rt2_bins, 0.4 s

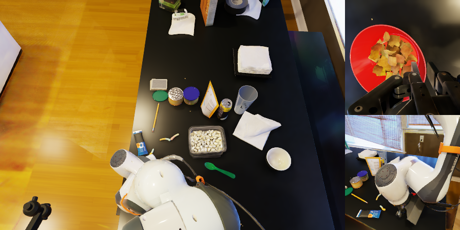R 351 266 46, 1 -33 -94, -4 94 -33, 18. Camera 183 132 1138, 44 13 -89, 29 -96 0

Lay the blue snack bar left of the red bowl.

0 142 145 146 133 129 135 85
